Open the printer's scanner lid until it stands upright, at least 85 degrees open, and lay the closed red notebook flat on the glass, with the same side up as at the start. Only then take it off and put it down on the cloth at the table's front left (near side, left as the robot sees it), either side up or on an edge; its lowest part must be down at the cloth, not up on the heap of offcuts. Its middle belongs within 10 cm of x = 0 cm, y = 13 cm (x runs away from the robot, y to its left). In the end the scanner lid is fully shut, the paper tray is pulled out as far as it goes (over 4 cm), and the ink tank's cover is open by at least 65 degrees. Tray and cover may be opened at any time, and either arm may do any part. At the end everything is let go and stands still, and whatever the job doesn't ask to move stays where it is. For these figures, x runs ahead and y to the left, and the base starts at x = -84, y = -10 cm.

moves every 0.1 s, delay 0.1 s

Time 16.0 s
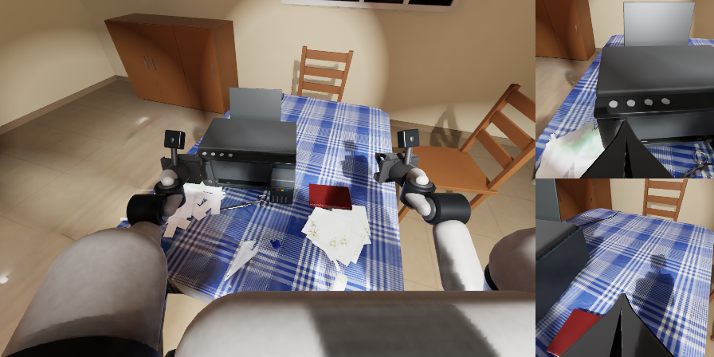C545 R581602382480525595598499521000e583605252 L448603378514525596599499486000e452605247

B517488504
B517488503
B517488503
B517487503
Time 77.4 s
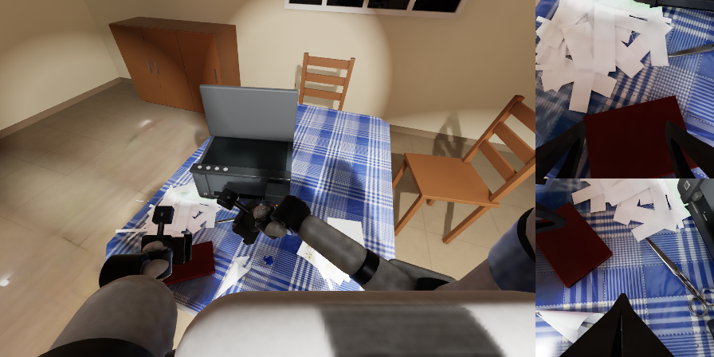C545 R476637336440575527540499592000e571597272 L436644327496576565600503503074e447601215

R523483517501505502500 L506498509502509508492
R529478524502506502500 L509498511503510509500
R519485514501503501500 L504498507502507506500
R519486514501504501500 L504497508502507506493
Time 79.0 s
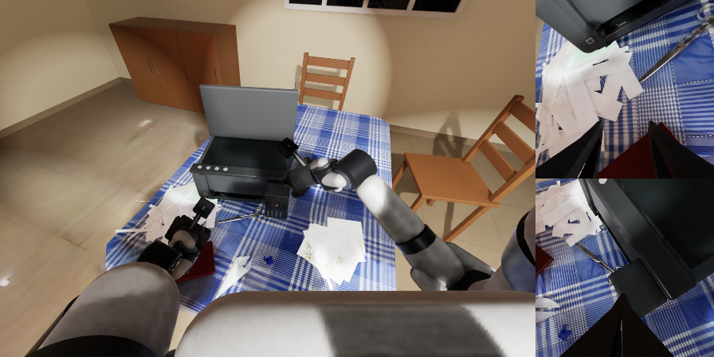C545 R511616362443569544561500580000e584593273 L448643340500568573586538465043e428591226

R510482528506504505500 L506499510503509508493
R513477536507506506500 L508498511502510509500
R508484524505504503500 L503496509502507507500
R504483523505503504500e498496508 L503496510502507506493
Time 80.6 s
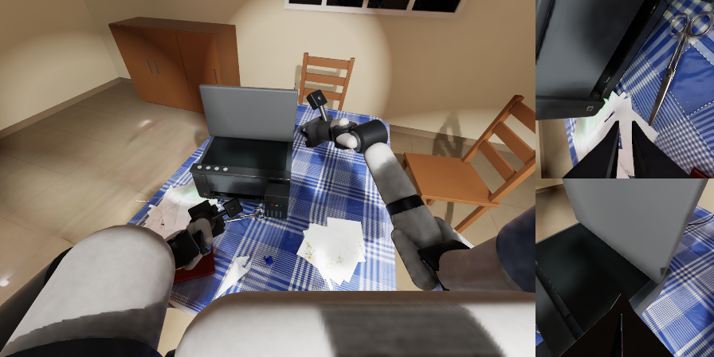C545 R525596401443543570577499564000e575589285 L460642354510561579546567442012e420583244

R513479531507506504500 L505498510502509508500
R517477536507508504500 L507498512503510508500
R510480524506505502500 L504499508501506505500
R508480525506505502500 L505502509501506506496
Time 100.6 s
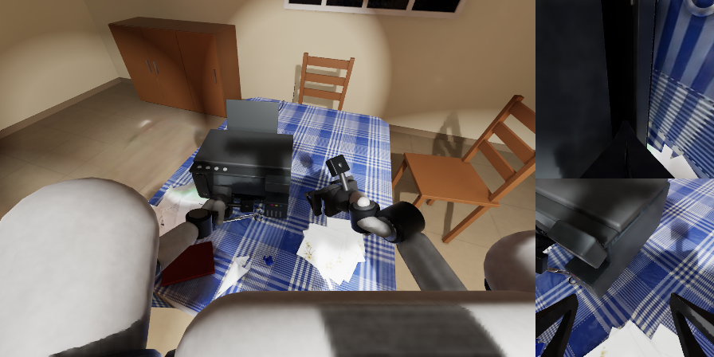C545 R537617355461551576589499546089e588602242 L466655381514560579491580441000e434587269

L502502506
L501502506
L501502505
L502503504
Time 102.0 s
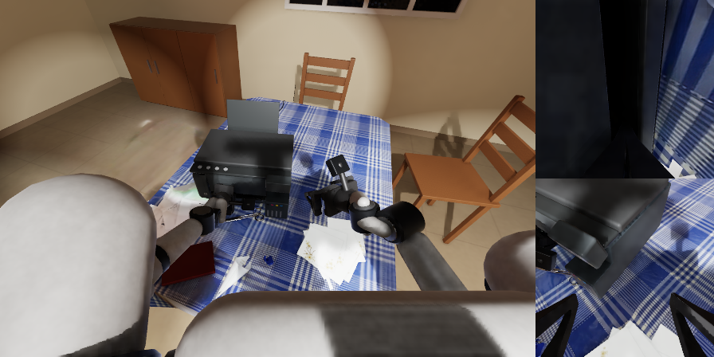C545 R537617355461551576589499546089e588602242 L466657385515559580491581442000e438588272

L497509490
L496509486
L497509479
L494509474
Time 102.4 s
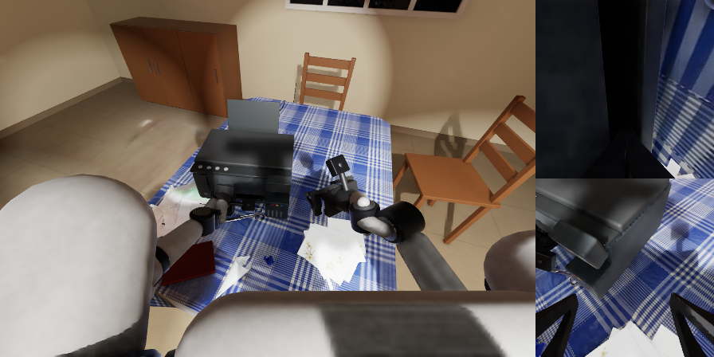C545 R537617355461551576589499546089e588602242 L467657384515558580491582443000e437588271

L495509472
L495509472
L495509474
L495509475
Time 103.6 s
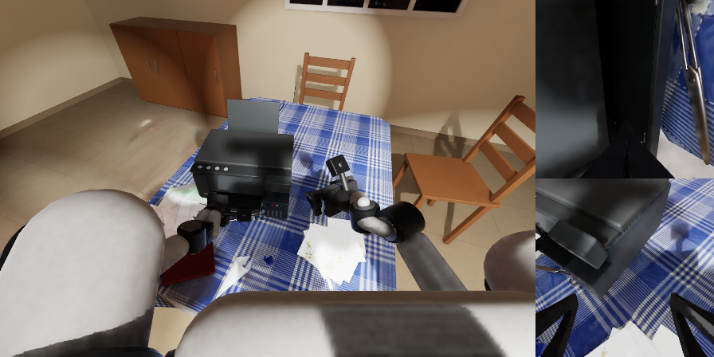C545 R537617355461551576589499546089e588602242 L465648369514557581491582443004e425582259

L495469471498500501540
L495475465497500501540
L496490475497500501540
L497502487498500501533
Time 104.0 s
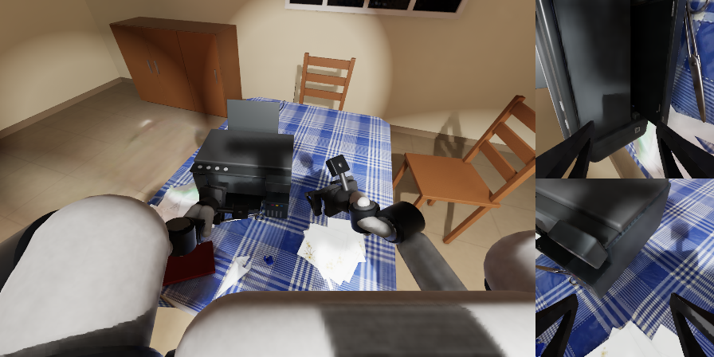C545 R537617355461551576589499546089e588602242 L464634361514557581490582443066e416571255

L498506494498499500516
L499505495498499499505
L500504495
L500504496
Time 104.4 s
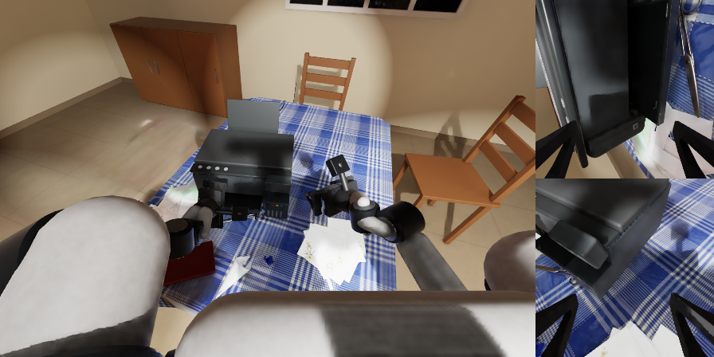C545 R537617355461551576589499546089e588602242 L464634360514558580490581443090e415570254

L499503497
L500502498
hold
hold
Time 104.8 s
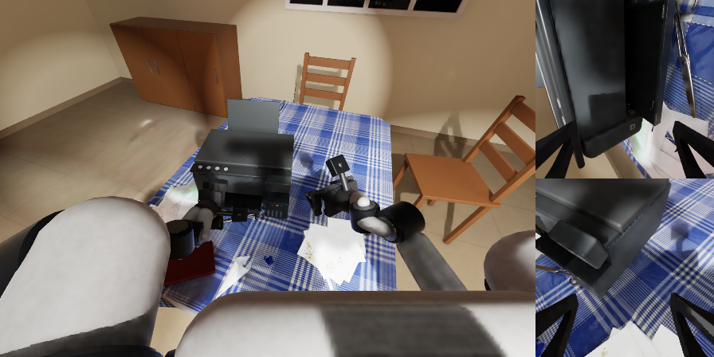C545 R537617355461551576589499546089e588602242 L464635359514559580491581442090e415570254

hold
hold
hold
hold
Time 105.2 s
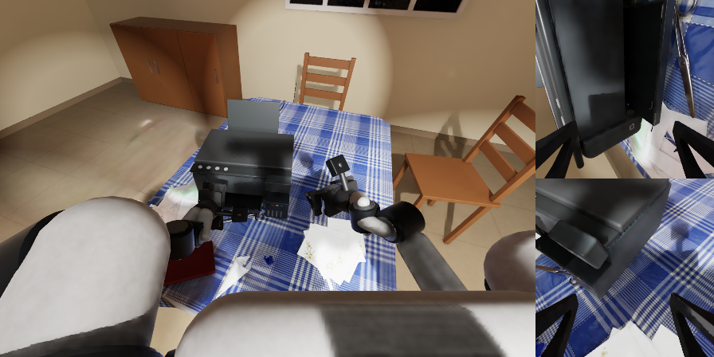C545 R537617355461551576589499546089e588602242 L464635359514559580491581442090e415570254

hold
hold
hold
hold
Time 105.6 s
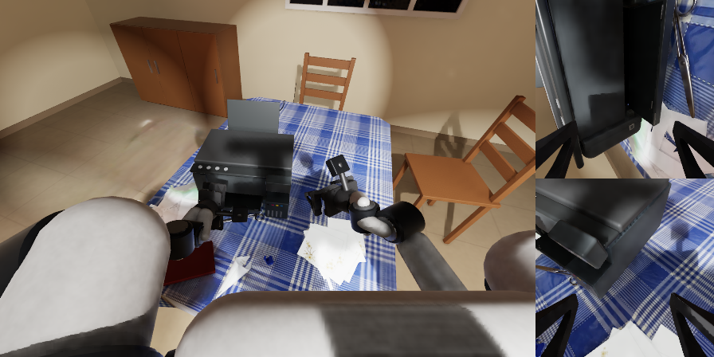C545 R537617355461551576589499546089e588602242 L464635359514559580491581442090e415570254

hold
hold
hold
hold
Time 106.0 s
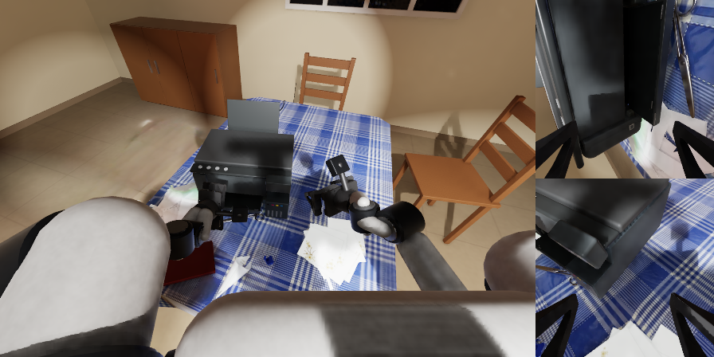C545 R537617355461551576589499546089e588602242 L464635359514559580491581442090e415570254

done
